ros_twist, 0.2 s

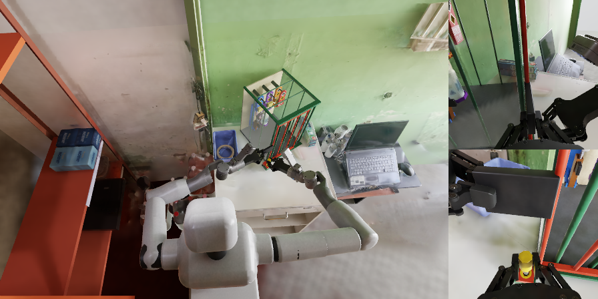R 488 -290 85, 68 60 -42, 66 -75 0, 19. L 493 -246 176, 47 -87 -16, -88 -48 0, 11. Camera -133 -25 1241, 52 -1 -85, -5 -100 -1

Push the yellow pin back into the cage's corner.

right_twist: {linear: {x: 0.000, y: 0.000, z: 0.000}, angular: {x: 0.00, y: 0.00, z: 0.00}}
right_gripper: {position: 0.000}
left_twist: {linear: {x: -0.001, y: 0.004, z: 0.000}, angular: {x: 0.00, y: 0.00, z: 0.00}}
left_gripper: {position: 0.000}
